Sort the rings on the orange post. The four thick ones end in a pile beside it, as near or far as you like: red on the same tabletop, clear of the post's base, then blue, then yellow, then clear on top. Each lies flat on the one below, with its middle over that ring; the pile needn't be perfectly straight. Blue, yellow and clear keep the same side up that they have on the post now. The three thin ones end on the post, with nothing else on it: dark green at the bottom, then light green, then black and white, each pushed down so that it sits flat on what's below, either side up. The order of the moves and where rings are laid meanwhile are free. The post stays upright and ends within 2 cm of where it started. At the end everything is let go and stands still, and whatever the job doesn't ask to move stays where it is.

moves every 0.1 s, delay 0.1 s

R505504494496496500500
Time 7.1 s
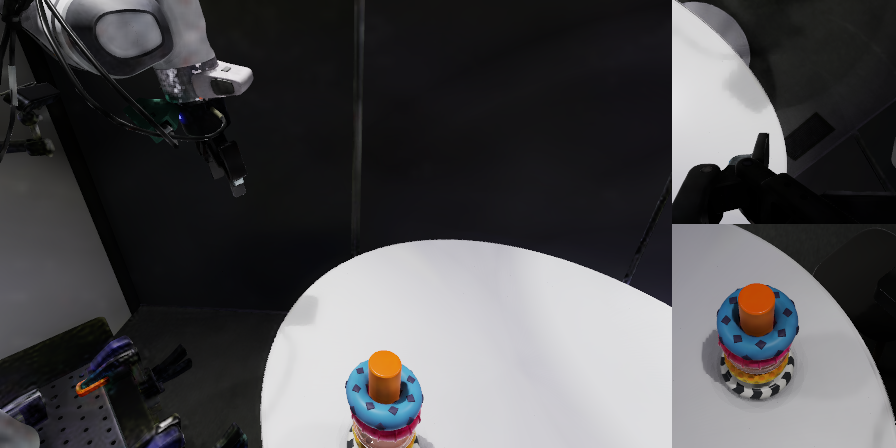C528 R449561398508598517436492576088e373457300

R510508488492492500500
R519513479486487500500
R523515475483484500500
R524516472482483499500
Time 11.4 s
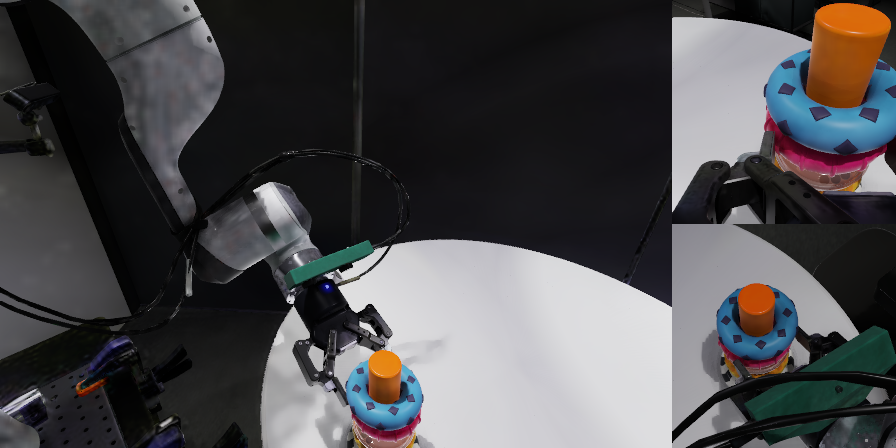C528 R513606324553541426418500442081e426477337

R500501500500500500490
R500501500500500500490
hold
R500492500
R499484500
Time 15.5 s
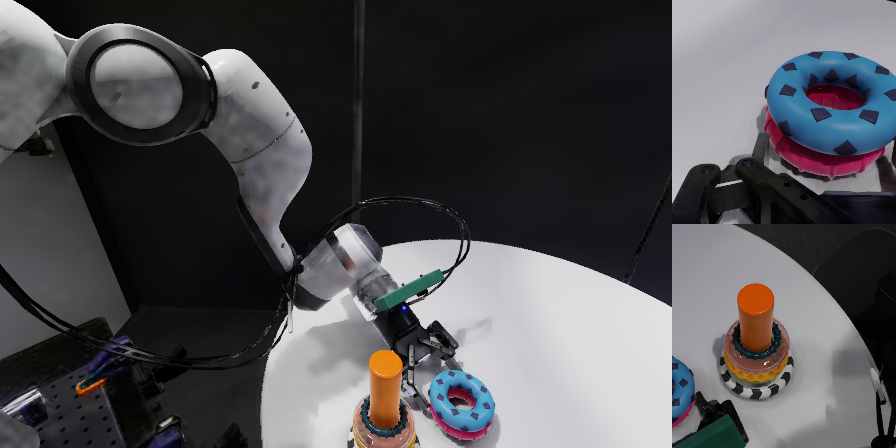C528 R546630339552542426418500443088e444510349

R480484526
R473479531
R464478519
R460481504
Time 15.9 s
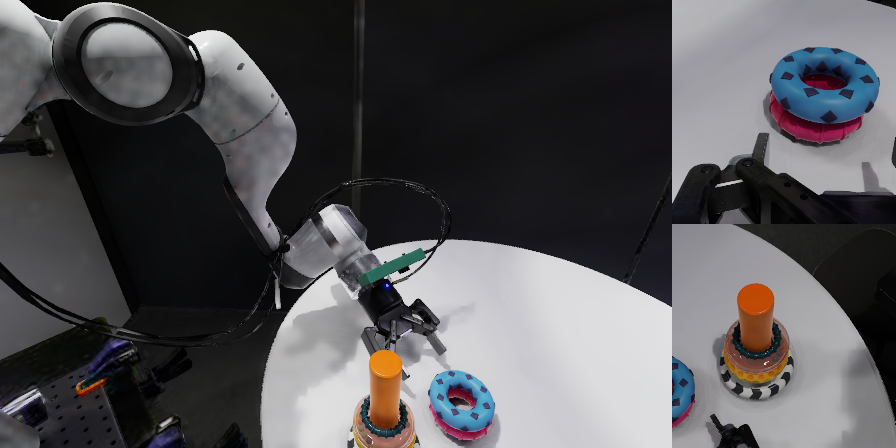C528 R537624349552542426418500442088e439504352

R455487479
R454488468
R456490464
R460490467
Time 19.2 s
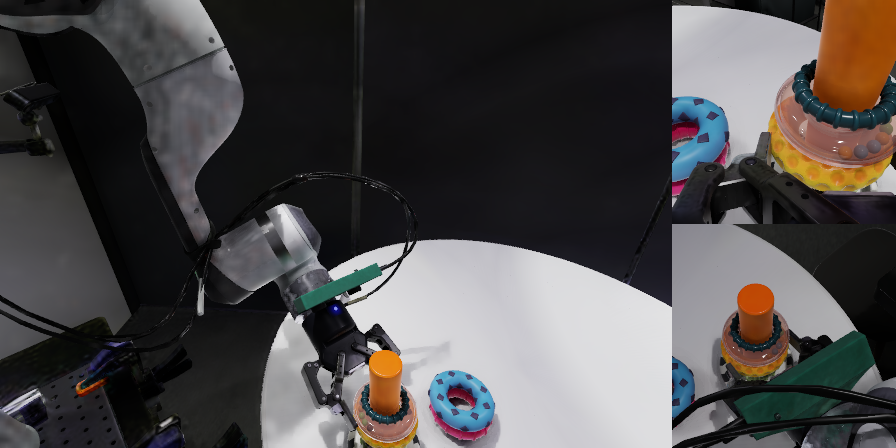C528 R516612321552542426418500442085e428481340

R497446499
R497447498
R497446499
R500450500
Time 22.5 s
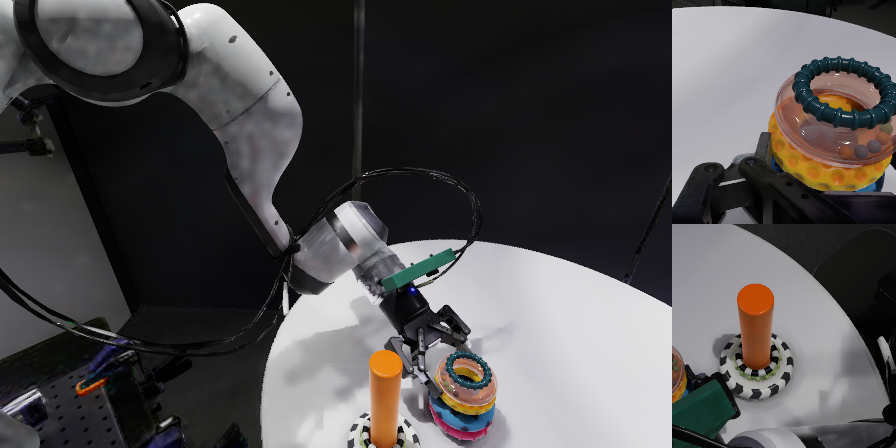C528 R547617334552542426418499442085e441501347

R502504501500500500514
hold
hold
hold
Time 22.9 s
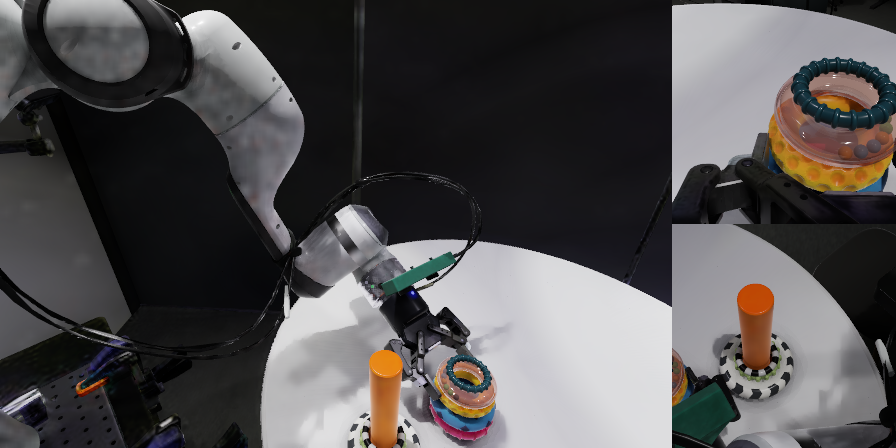C528 R548618334552542426418499442088e441502348

hold
hold
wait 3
R496497505
R492494511
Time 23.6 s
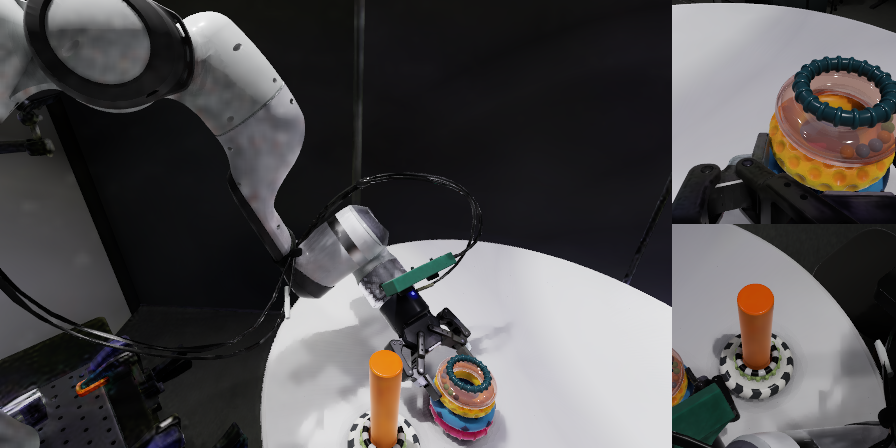C528 R548619335552542426418499442088e441502348

R483486522
R476480529
R470481528
R467484521
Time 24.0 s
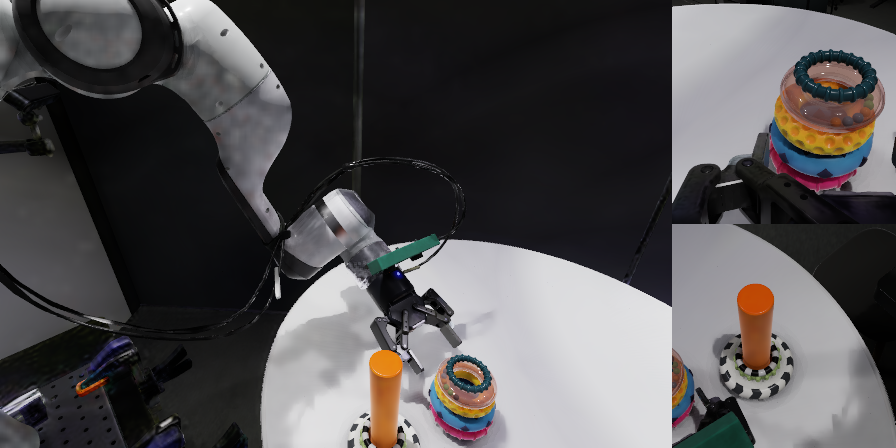C528 R541613344552542426418499442088e437498350

R464496501
R462502488
R459510473
R460512469
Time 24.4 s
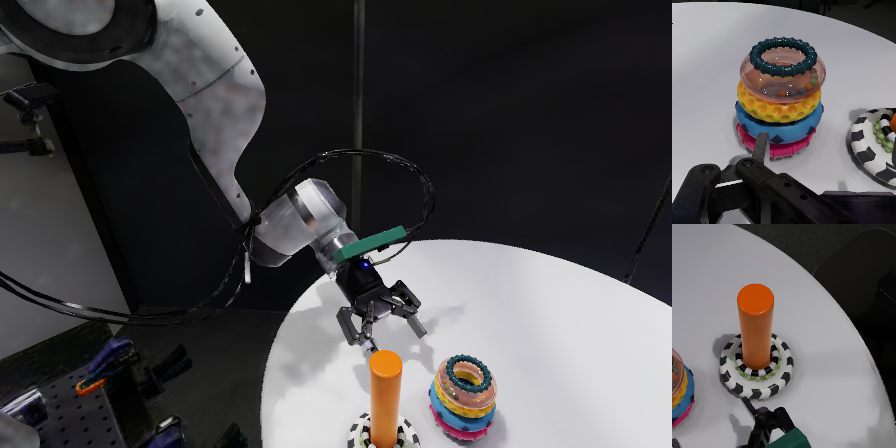C528 R526613344551542425418499443088e431491350

R462512469
R466510473
R476506481
R483504486
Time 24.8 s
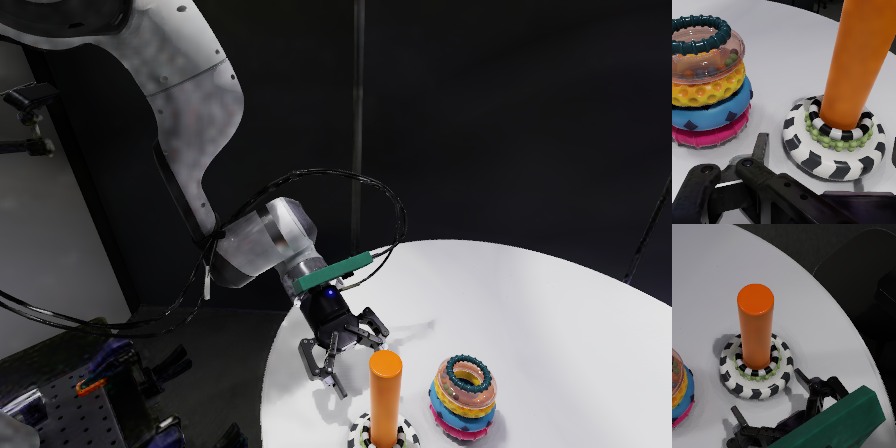C528 R512618333551542425418499443088e428486348

R494501494
R498499498
R500498501
hold
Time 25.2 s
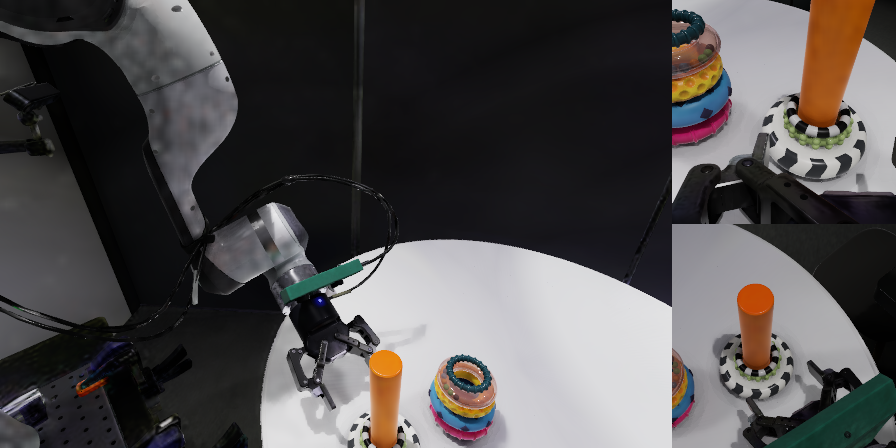C528 R509619330552542425418499443088e427485348

hold
hold
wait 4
R504503495500500500492
R507505490500500500492
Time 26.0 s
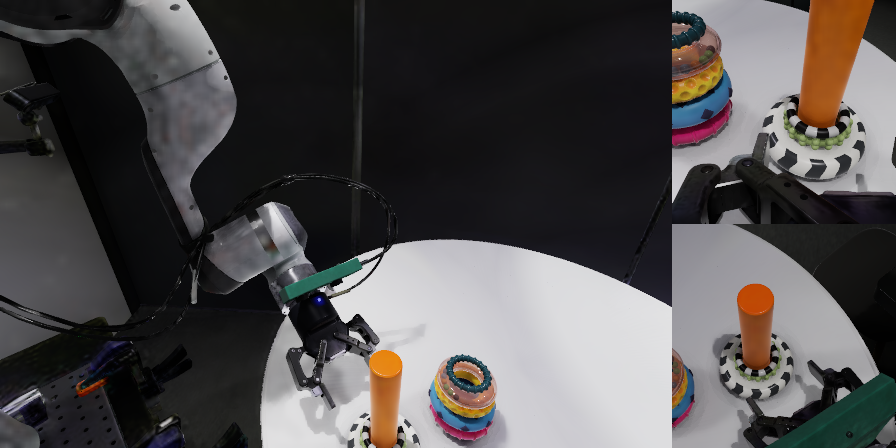C528 R509618330552542426418499442087e427485348

R513511482500500500495
R516515479
R516515480
R514512483
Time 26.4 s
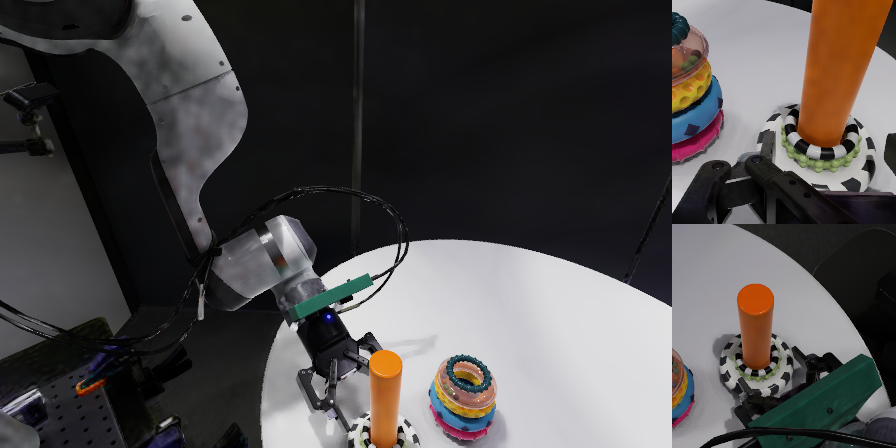C528 R513622323552542425418499442080e430488347

R510508489
R508506492
R504504497500500500466
R502502500500500500466
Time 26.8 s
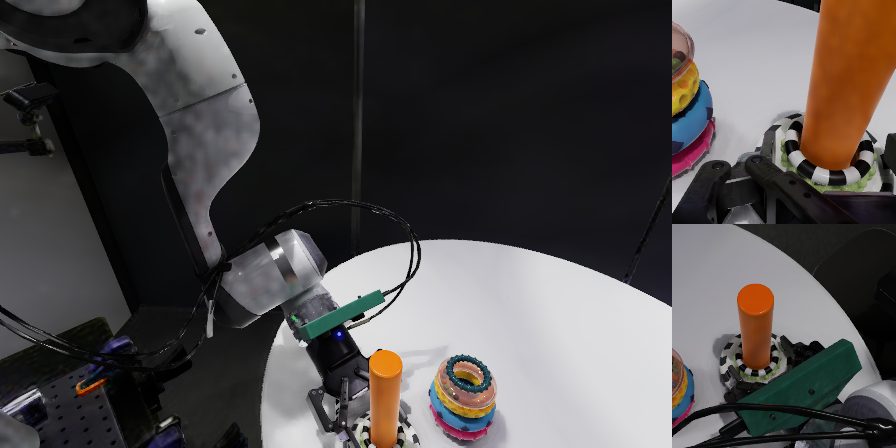C528 R517625318552542426418499442078e433490347

R500501501500500500470
R500501500500500500479
R500501500500500500482
R500501500500500500482
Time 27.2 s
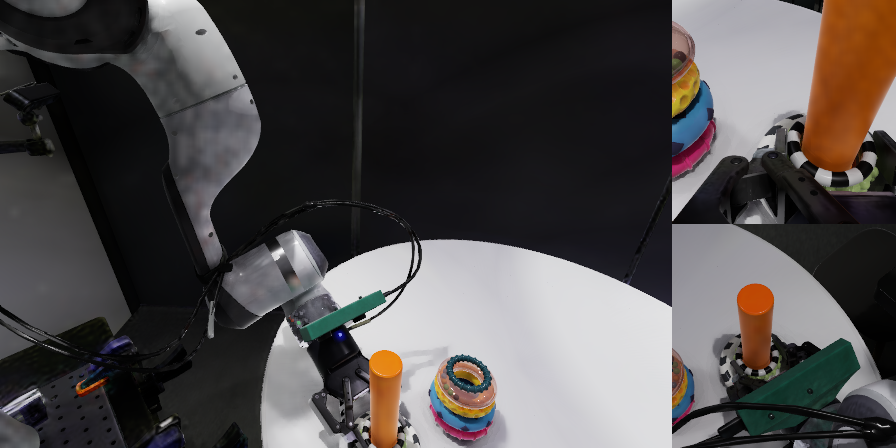C528 R517625318552542426418499442064e433490346

R500492500500500500482
R500483500
R499463500
R497450499
R496443499
R496444499
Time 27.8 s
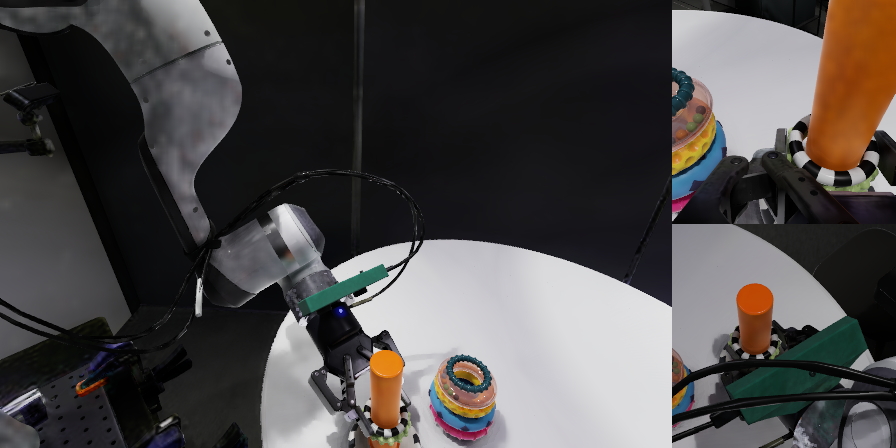C528 R518610318553542426419500442064e427481341

R496446499
R496446498
R497446500
R497447501
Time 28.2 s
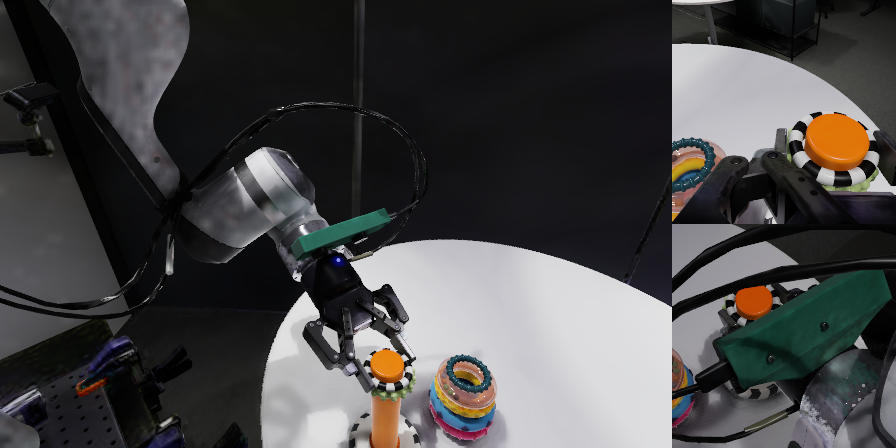C528 R517587318553541426419500442064e415469331

R502460514
R506474526
R513491544
R518498552
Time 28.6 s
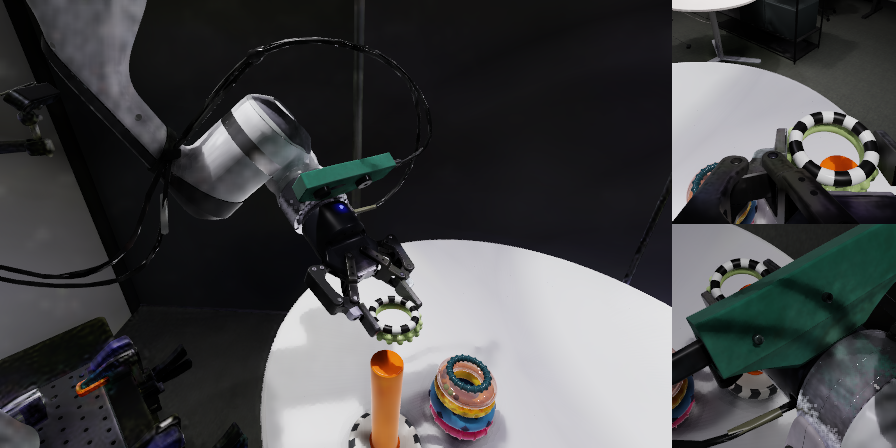C528 R519573326553542426419500442064e409465327

R520507554
R519512551
R513530536
R509544524
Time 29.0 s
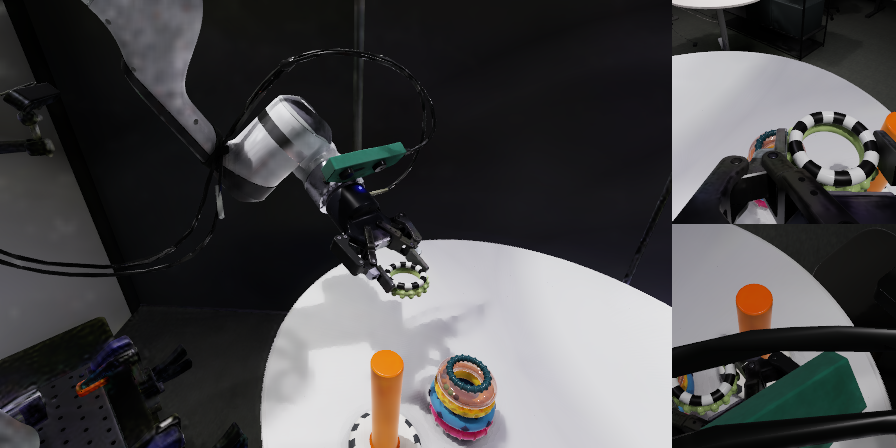C528 R526577348553542426419500442064e417473340

R504557508
R503559503
R501559500
R502559500
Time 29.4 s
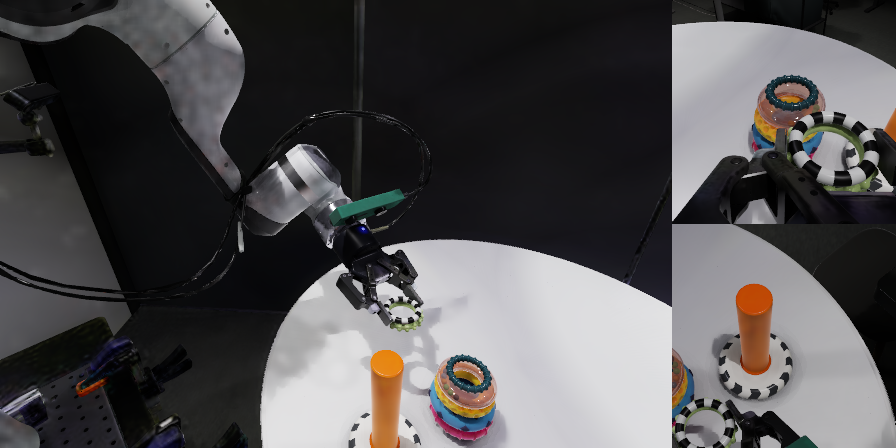C528 R527600351552542425418499442064e426486350

R502557501
R503555501
R503541501
R502529501
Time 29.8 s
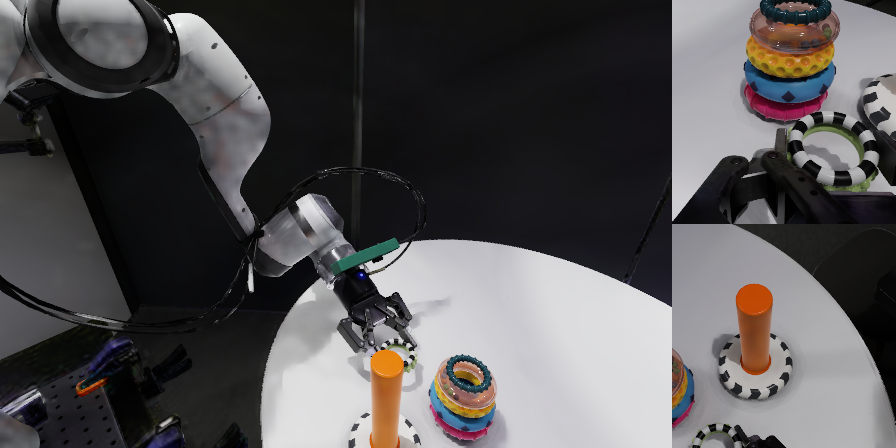C528 R527624351552542425418499442064e432501357

R502516501
R501512501
R501507500500500500524
R501501501500500500524
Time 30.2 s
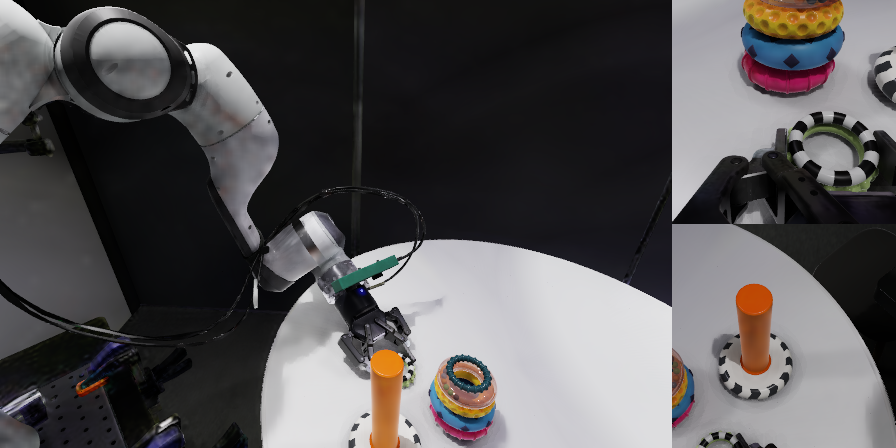C528 R528631351552541425418499442064e435507359

R500501501501500500524
R500500500500500500515
R500500500500500500506
hold
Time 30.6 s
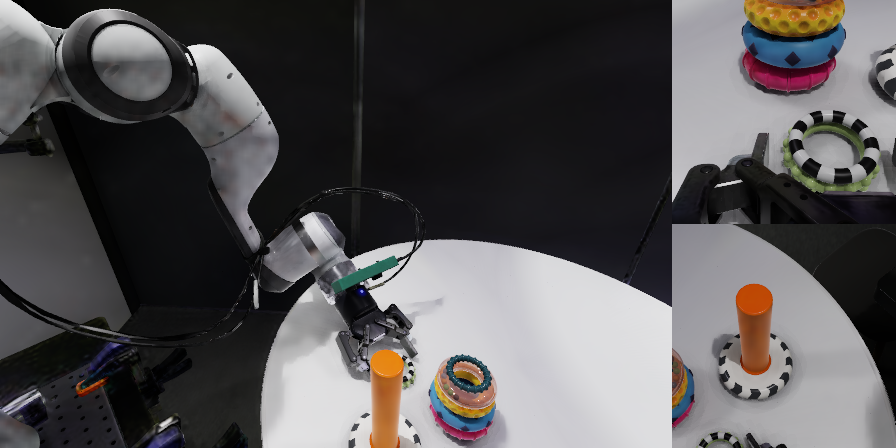C528 R528632352552541426418499442088e435507359

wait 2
R500491501
R499483502
R497465503
R495454504
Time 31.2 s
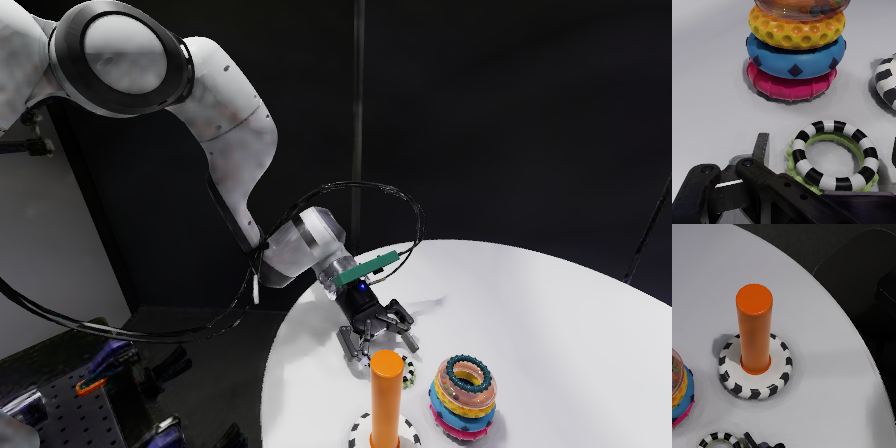C528 R528627352553541426419500442088e434504358

R503449497
R512451489
R524464478
R530472475
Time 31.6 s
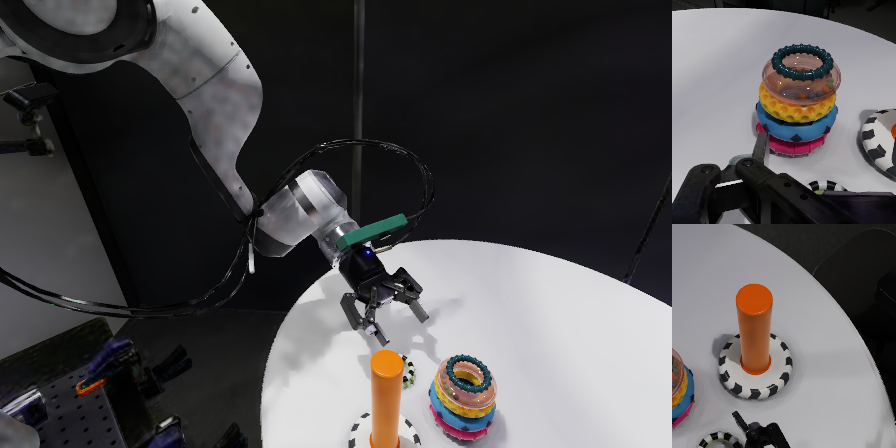C528 R532607350552541425418500442088e429492353

R524483481
R516488488
R505495498
R501498500
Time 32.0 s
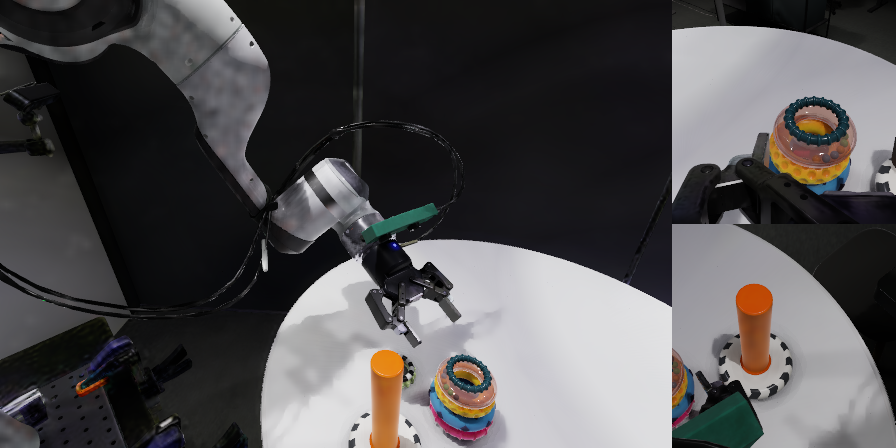C528 R540600343552542426418500442088e431489348

hold
hold
R503503495500500500492
R506506490500500500492
R513511482500500500495
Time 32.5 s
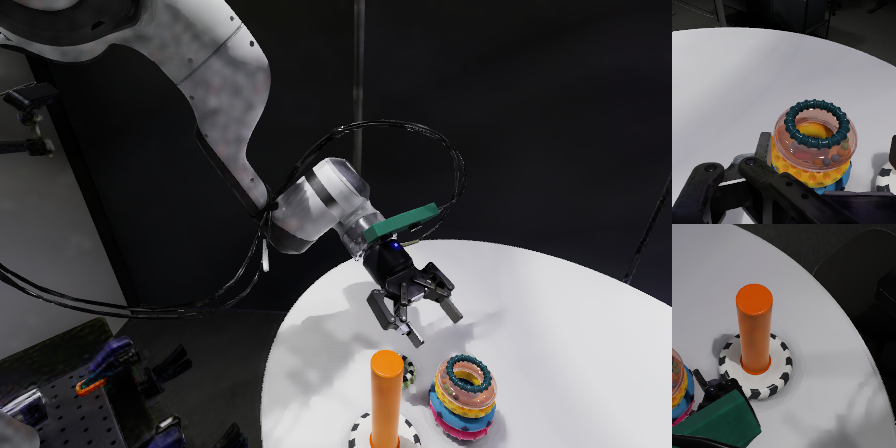C528 R541600342552541425418499442082e431490348

R517513479
R517513480
R514511483
R510507489
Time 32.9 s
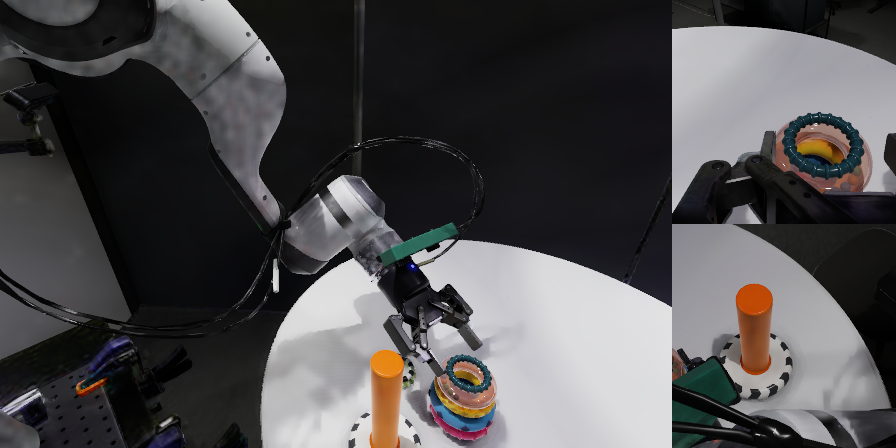C528 R547605333552542425418499442080e435493347

R508505492
R504503497500500500466
R501501499500500500466
R500500501500500500470
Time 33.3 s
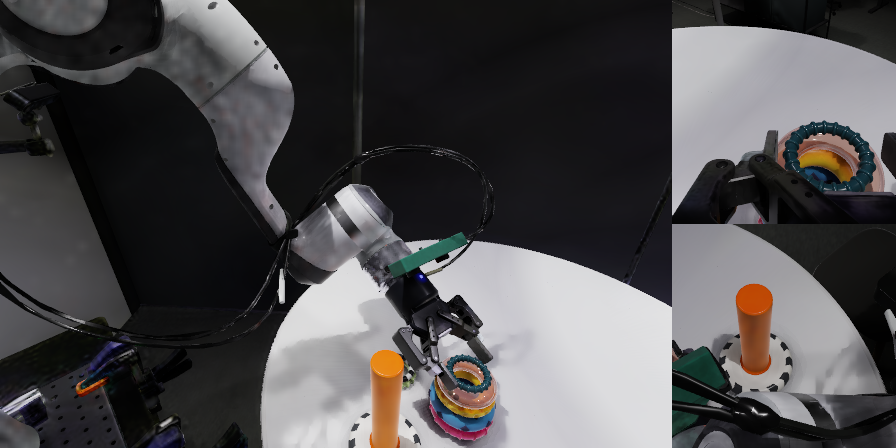C528 R549607330552541425418499442072e437495346

R500499501500500500479
R500500501500500500482
R500500500500500500482
R500500500500500500482
hold
R500490500
R500481500
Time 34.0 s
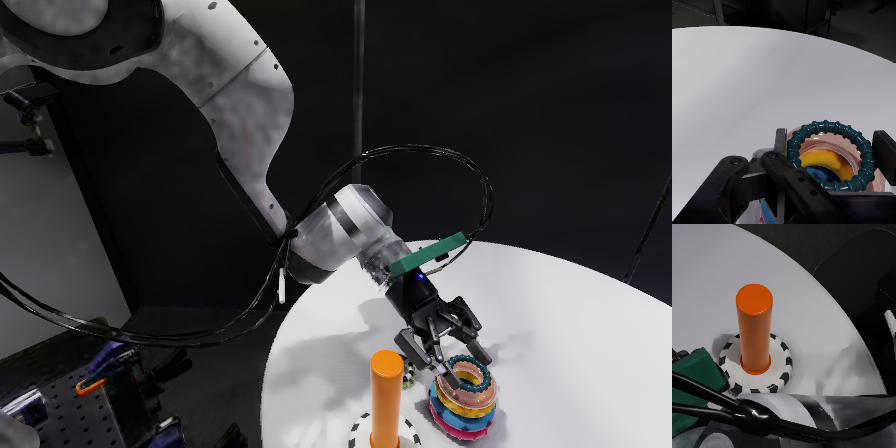C528 R549606331552541425418499442065e437494346

R499460500
R498449499
R491442497
R484443494
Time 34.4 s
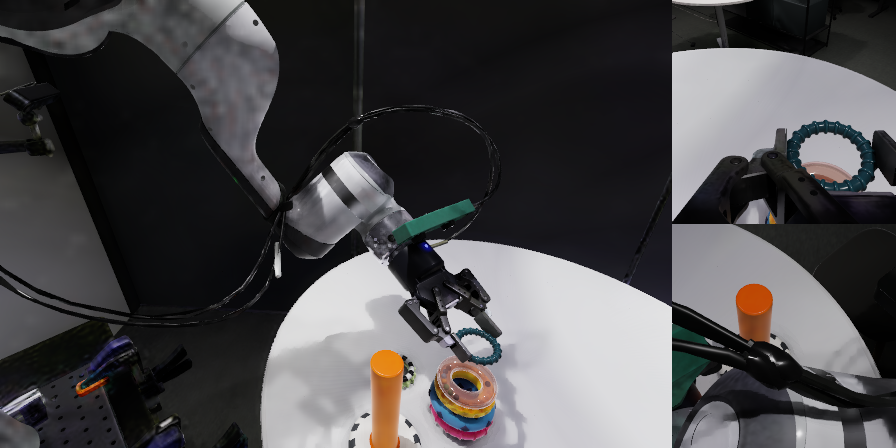C528 R550590331553541426418500442065e431485342

R466458488
R454470483
R442489479
R441496478
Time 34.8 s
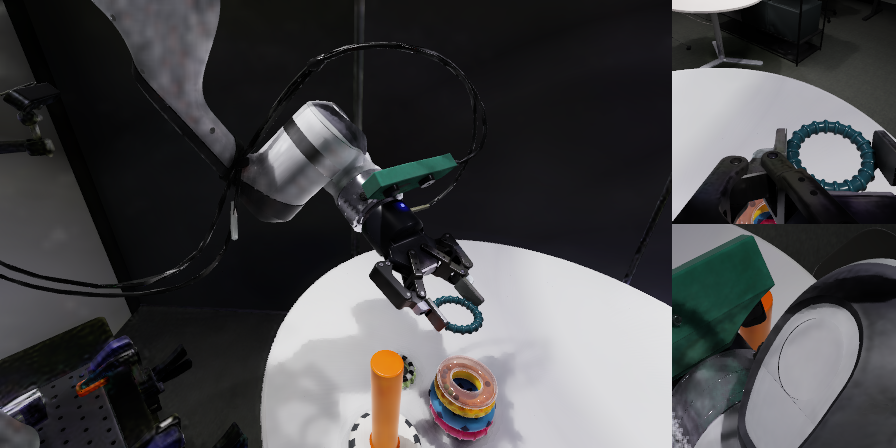C528 R536574326552542425418499443065e419471333

R451506481
R462512485
R481519492
R492522497
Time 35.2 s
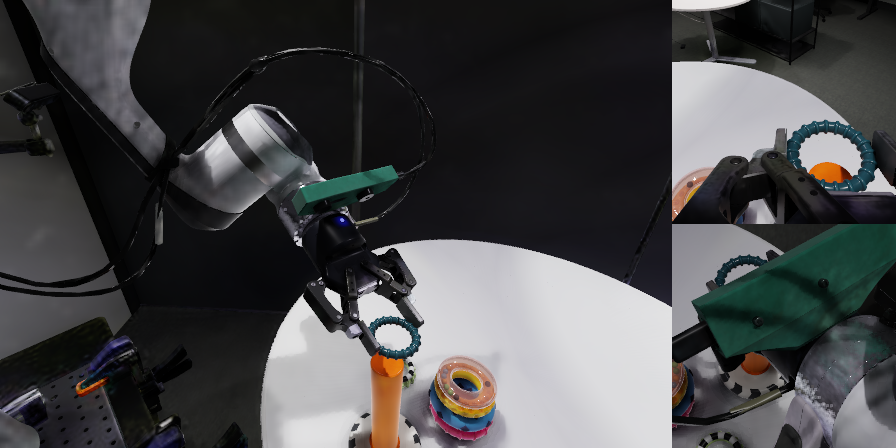C528 R517577319552542425418499443065e409464326

R500513501
R501504500
R501498500
hold
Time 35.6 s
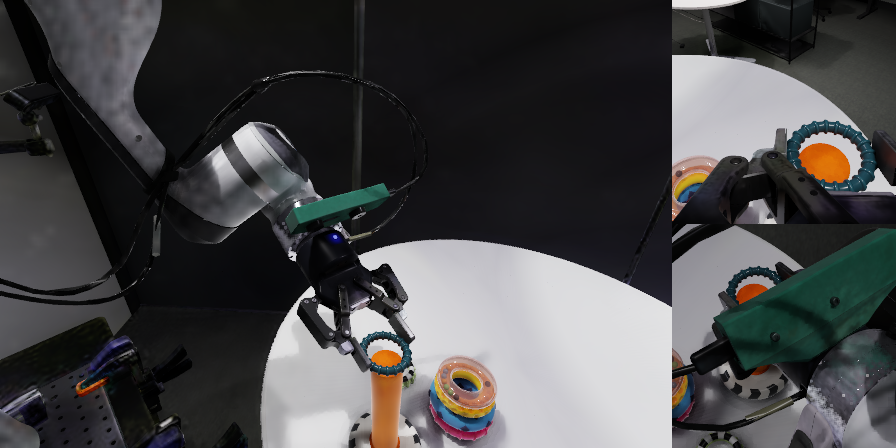C528 R516581318552541425418499443065e411465328

hold
hold
hold
R502506500
R502512501
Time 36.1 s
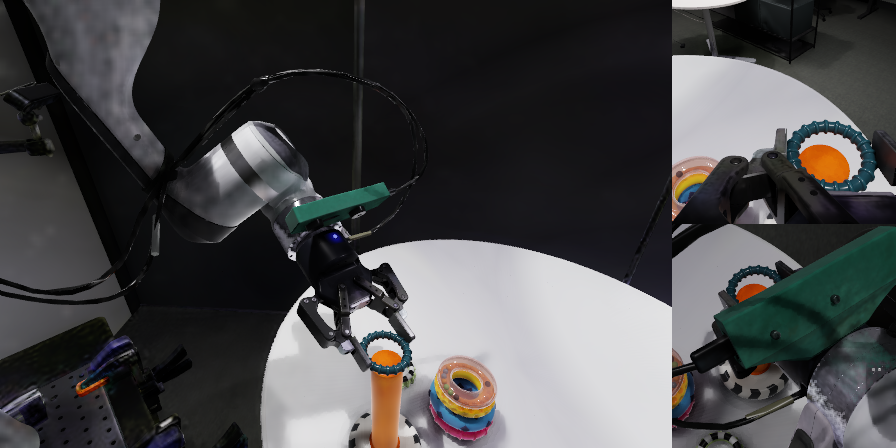C528 R516581318552541425418499442064e411466328

R503519501
R502521501
R502527500
R502533500
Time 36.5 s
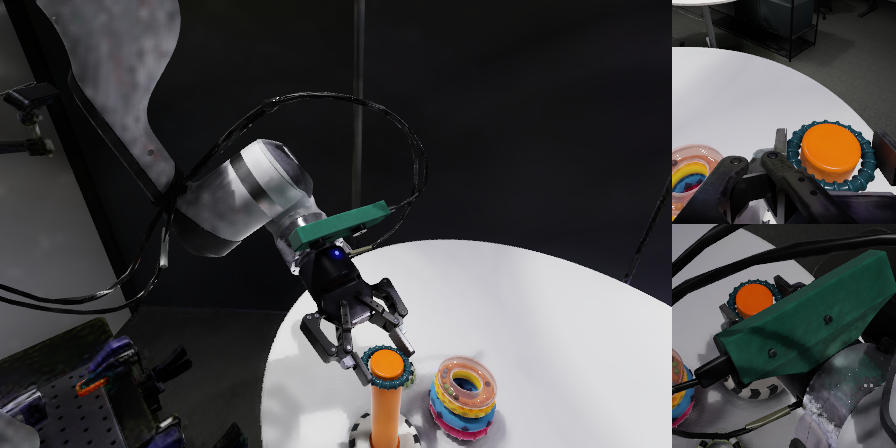C528 R516589318552541425418499442064e415469332

R503545501
R503553502
R503555501
R504552501
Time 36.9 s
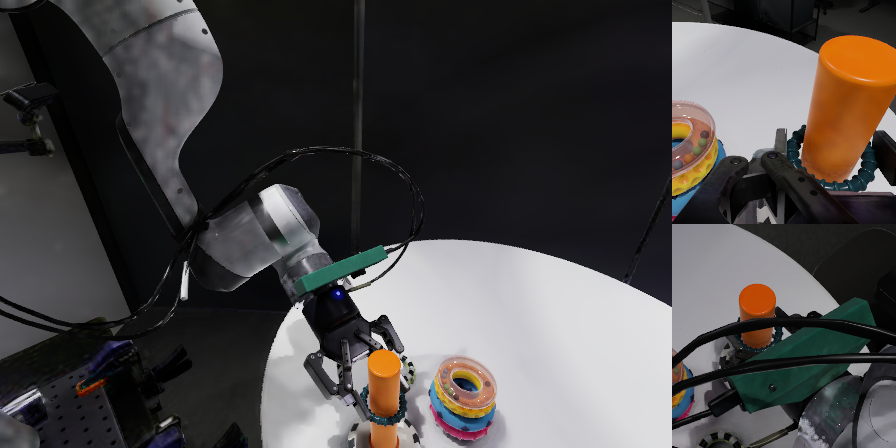C528 R517608318552541425418499442064e424478340

R504538501
R503528502
R502517502
R501514501
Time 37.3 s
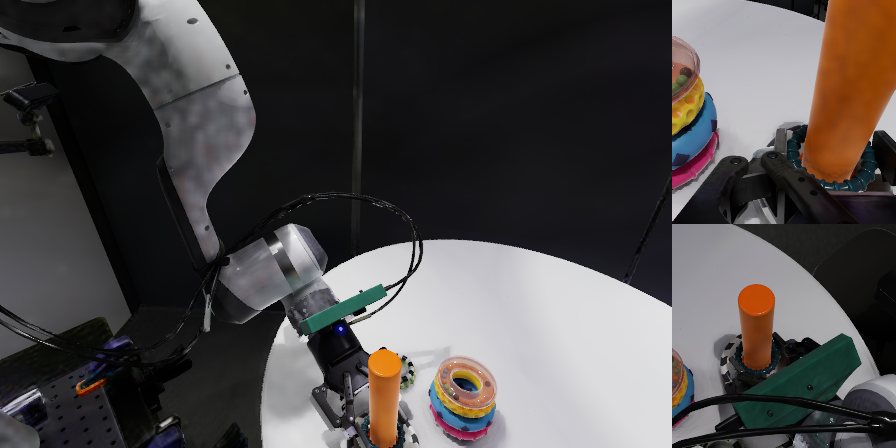C528 R517623318552541425418499442064e432489347

R501507500500500500524
R501502500501500500524
R500501501501500500523
R500500500500500500515
